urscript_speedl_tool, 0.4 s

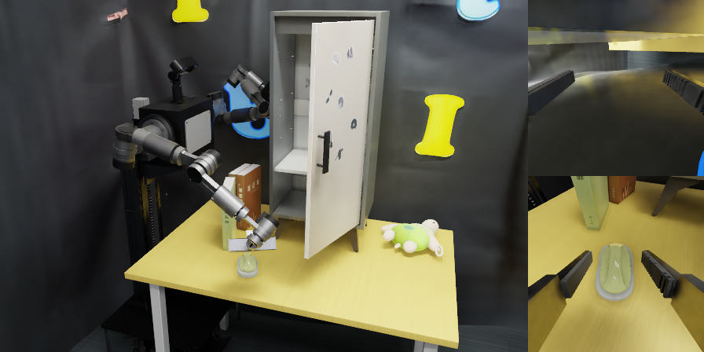R -55 851 1553, -9 54 84, 99 1 10, 52. L 129 482 2177, 74 62 -25, -57 78 24, 92. Camera 974, 0 34 94, 100 0 0

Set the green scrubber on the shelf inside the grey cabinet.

speedl(in_tool([-0.022, 0.003, 0.030, -0.03, -0.02, -0.01]), a=5) # right
rq_move(111) # right
speedl(in_tool([0.000, 0.000, 0.000, 0.00, 0.00, 0.00]), a=5) # left
rq_move(0) # left
